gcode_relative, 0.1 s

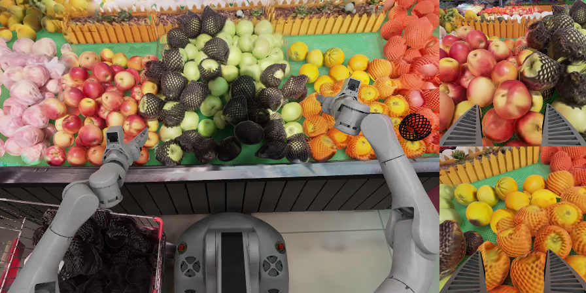R 782 -364 82, 68 -17 -71, -34 -94 -10, 100. L 662 359 73, 84 6 -55, 7 -100 0, 100. Camera 74 31 1016, 49 2 -87, 0 -100 -2

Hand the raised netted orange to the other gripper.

T1 G91 G1 X4.8 Y-0.4 Z-0.7 A-0.2 B-0.2 C-1.3 S99.9
T2 G91 G1 X0.0 Y0.0 Z0.0 A0.0 B0.0 C0.0 S100.0
